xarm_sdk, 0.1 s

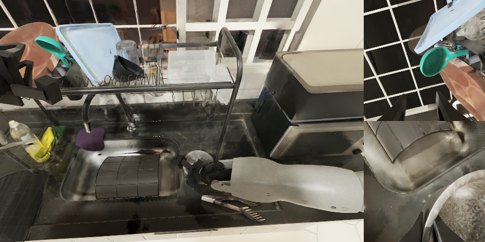R 472 25 91, 35 39 -85, 86 -49 13, 10. L 496 373 604, 100 0 -6, -5 24 -97, 34. Base. Head 0 49. Camera 158 59 786, 66 -1 -75, -1 -100 0
right.set_servo_cartesian([471.8, 24.5, 91.2, 171.3, -30.6, 64.6])
right.set_gripper_position(97)
left.set_servo_cartesian([495.7, 372.8, 604.1, -93.3, 14.0, -90.9])
left.set_gripper_position(318)
base.move(0.0, 0.0, 0.0)
head.move(0.0, 48.8)

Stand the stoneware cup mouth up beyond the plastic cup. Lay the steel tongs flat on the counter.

right.set_servo_cartesian([473.0, 21.9, 119.1, 170.3, -32.6, 62.4])
right.set_gripper_position(0)
left.set_gripper_position(328)
